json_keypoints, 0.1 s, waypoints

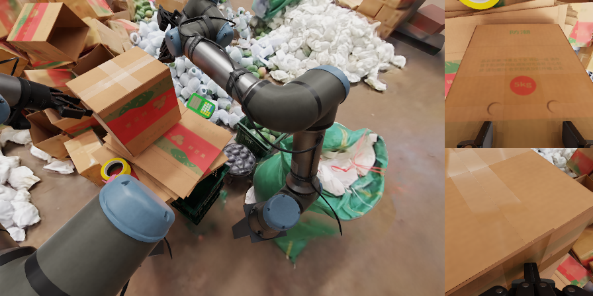R 635 70 1046, -7 68 -73, 99 11 0, 0. L 431 323 1039, 36 -44 -82, 77 64 -1, 70. Camera -62 -18 1569, 45 -17 -87, -18 -98 9
{"right": {"points": [643.4, -11.3, 1134.4, 625.0, 68.8, 1046.4, 644.8, 71.0, 1046.5]}, "left": {"points": [387.6, 376.3, 1137.1, 465.8, 352.0, 1038.4, 396.3, 294.3, 1038.9]}}

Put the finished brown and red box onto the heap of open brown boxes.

{"right": {"points": [648.8, 12.2, 1133.3, 631.5, 92.7, 1045.3, 651.7, 94.4, 1045.3]}, "left": {"points": [404.9, 400.3, 1139.8, 482.6, 374.6, 1041.2, 412.0, 318.7, 1041.3]}}
